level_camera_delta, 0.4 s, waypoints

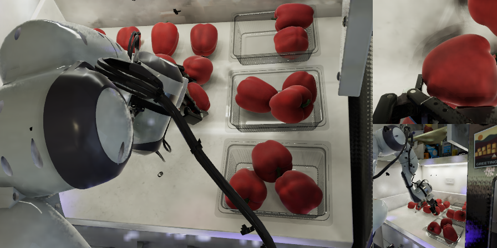R -138 811 646, 41 84 35, -25 -26 93, 87. Camera 848, -17 80 57, 98 21 0

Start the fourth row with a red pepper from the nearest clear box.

R460393453491450504500
